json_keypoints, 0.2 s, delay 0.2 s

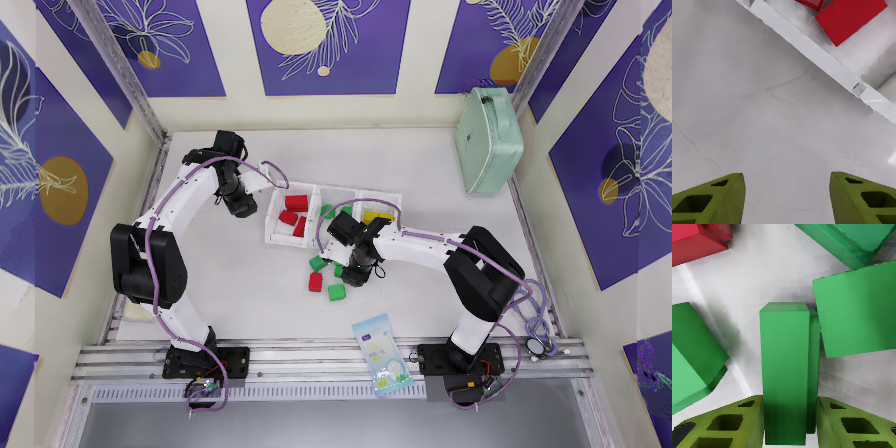R 214 -55 32, 7 16 -98, 92 -38 0, 23. L 381 230 135, 28 -6 -96, -86 -47 -22, 40. Camera -164 -11 946, 50 0 -86, -1 -100 -1
{"right": {"points": [205.3, -73.8, 149.9, 193.9, -46.5, 31.6, 233.5, -62.9, 31.8]}, "left": {"points": [347.5, 236.6, 249.6, 355.1, 215.5, 127.9, 406.7, 243.8, 141.1]}}

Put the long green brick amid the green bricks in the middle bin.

{"right": {"points": [228.3, -71.6, 235.3, 224.5, -62.9, 114.7, 253.3, -72.2, 117.0]}, "left": {"points": [347.5, 236.6, 249.6, 355.1, 215.5, 127.9, 406.7, 243.9, 141.2]}}
